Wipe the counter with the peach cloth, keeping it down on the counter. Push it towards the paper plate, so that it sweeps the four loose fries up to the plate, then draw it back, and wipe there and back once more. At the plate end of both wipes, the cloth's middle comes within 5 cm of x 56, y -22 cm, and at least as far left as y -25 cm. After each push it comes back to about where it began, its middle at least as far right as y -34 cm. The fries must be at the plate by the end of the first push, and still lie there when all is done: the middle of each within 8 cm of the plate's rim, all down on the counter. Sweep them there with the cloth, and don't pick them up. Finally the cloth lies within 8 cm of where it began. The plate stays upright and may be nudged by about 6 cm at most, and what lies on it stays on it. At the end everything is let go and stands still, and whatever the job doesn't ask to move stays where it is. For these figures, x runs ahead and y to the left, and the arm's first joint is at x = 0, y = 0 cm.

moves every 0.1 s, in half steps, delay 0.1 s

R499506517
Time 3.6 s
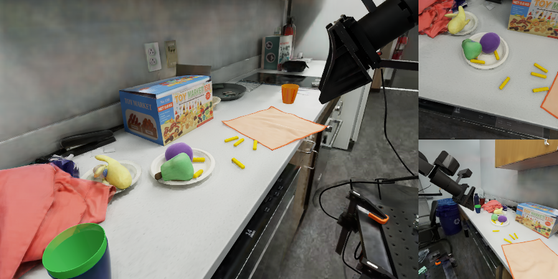C528 R550531355429564529538500593074

R500514535
R499528572499504497500
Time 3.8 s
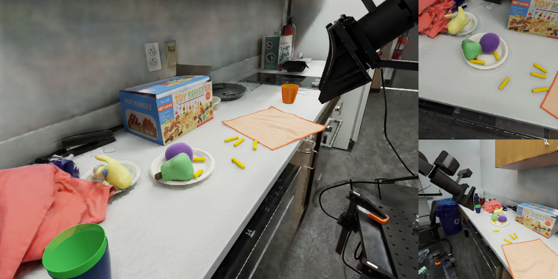C528 R550531356429563530539500592074

R494546596
R487572621495500491500
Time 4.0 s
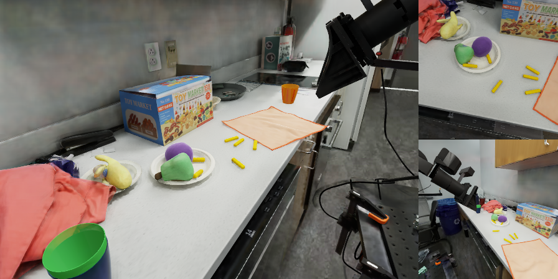C528 R551530362429562533542500591074

R482590634493498490500
R477598639493496490500
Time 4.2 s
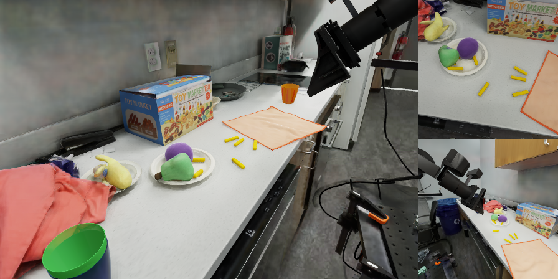C528 R551534373431563535545500589074

R476596636494494493500
R475590629496494494500
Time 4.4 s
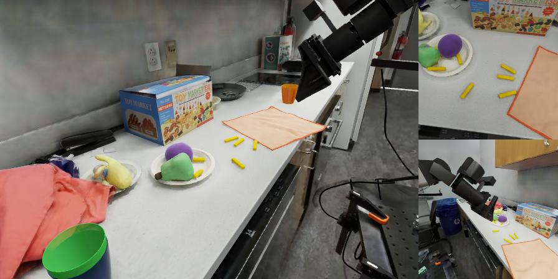C528 R551542386433566536548501588074

R476582627497494497500
R475572620500494500500
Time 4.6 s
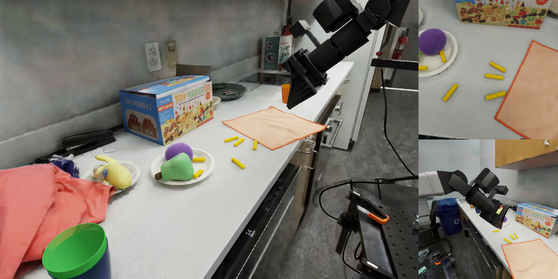C528 R550550396436568534549502587074

R476566617502496501500
R479568607
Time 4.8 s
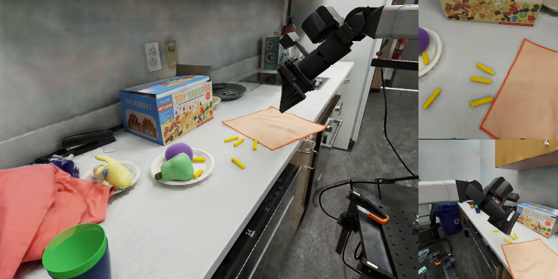C528 R549556406436569535549502587074

R479570600500498500500
R482576589
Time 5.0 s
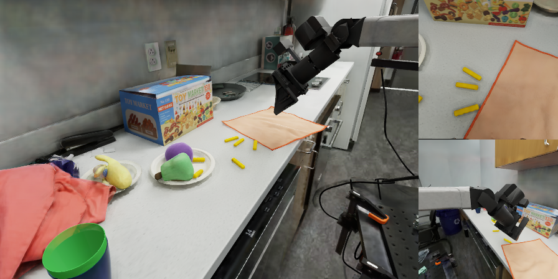C528 R548561415437569535550502587074

R484578580498498499500
R487580569498498499500
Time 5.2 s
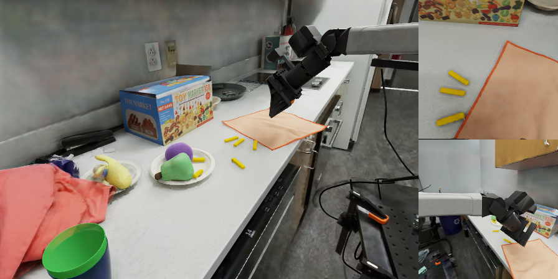C528 R547567424437569536551502586074

R488580562499500497500
R487576549
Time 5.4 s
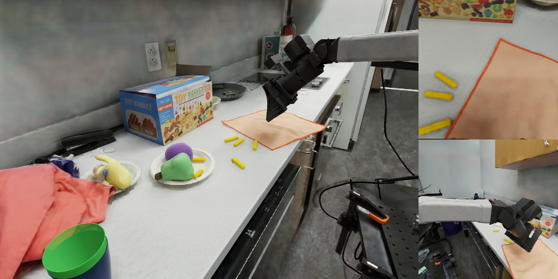C528 R546572428438570536552502586074

R488574541
R492564527
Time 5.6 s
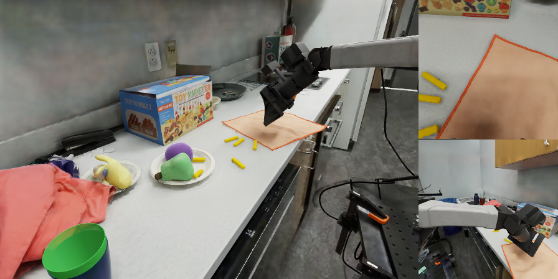C528 R546577431438570536552502585074

R496560520
R500560509
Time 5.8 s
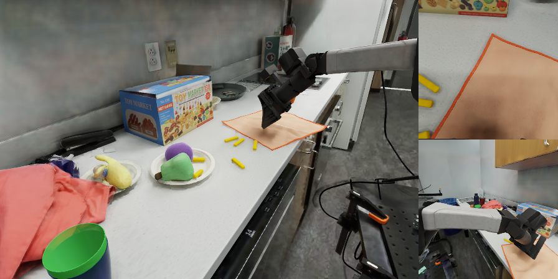C528 R545579433438569537552501585074

R504570502495496498500
R508578492490496493500
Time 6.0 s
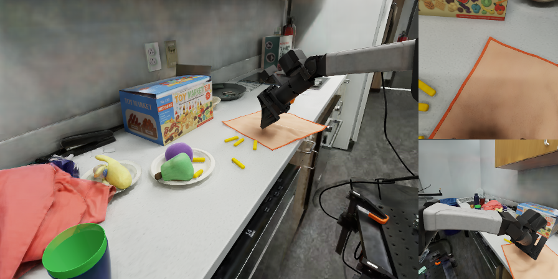C528 R544580434437568538552500585074

R513578486486498492500
R514574484484498491500
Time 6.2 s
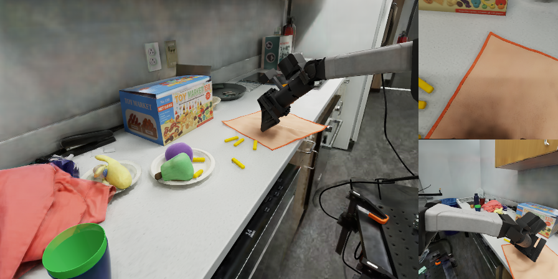C528 R544583434437568538552500586074

R514572482483498490500
R514564484484498491500
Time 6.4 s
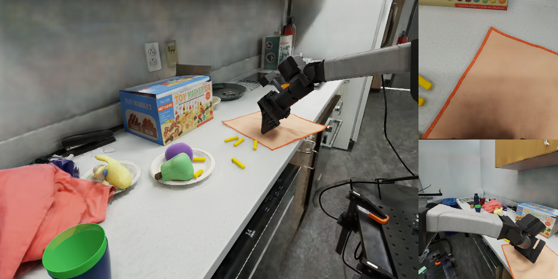C528 R545585434438569537552501586074

R513558486486498492500
R513552486486498492500
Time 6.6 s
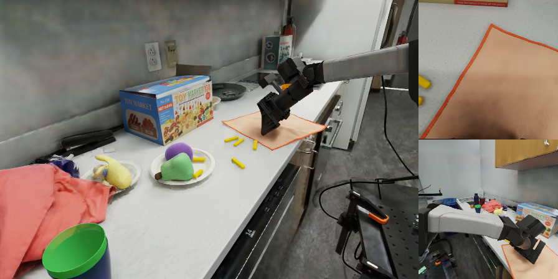C528 R545586433438570536552501586074

R513552486486498492500
R513552486486498492500
R513552486486498492500
R513550486486498492500
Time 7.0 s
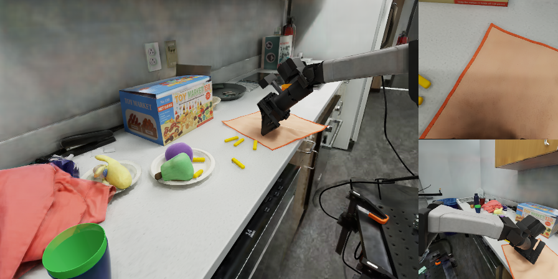C528 R545586434438570536551501586074

R513548486486500492500
R513548486488500492500
